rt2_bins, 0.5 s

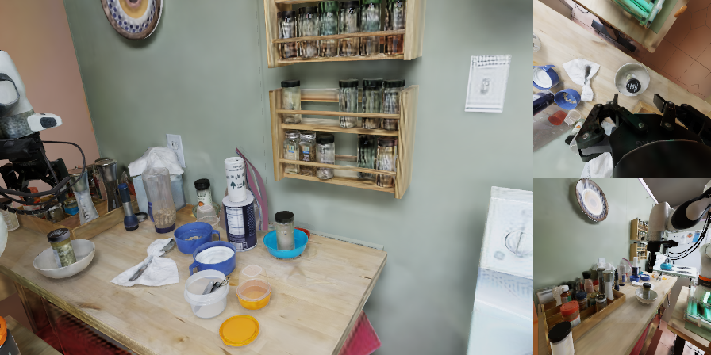R 284 284 205, 9 1 -100, -48 88 -4, 76. Camera -81 -607 528, 77 53 -35, 54 -84 -7

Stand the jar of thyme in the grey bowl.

0 128 128 128 129 129 128 25
